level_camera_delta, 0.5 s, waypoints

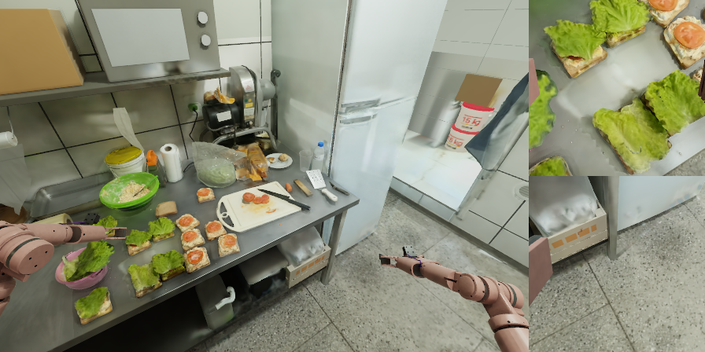R 463 734 515, 1 68 73, 100 -2 1, 81. L -474 557 483, 0 74 67, 100 0 -1, 81. Base. Camera 818, -1 58 81, 100 1 0

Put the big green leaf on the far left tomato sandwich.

R500500500 B523496471
